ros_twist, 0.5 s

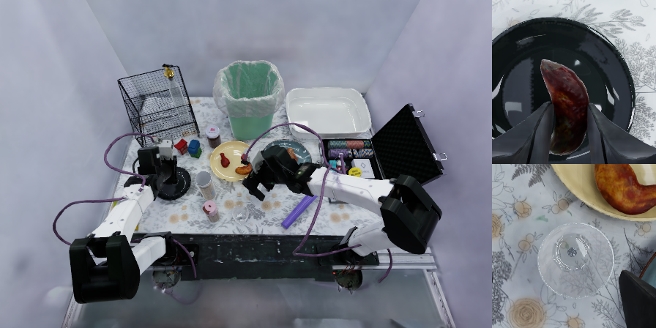R 238 0 104, 35 63 -69, 88 -47 2, 89. L 282 321 84, 68 1 -73, -2 -100 -2, 22. Camera -119 25 848, 50 1 -87, 0 -100 -2

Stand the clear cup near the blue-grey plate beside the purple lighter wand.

right_twist: {linear: {x: 0.017, y: -0.008, z: 0.000}, angular: {x: 0.00, y: 0.00, z: -0.01}}
right_gripper: {position: 0.090}
left_twist: {linear: {x: 0.000, y: 0.000, z: 0.000}, angular: {x: 0.00, y: 0.00, z: 0.00}}
left_gripper: {position: 0.018}
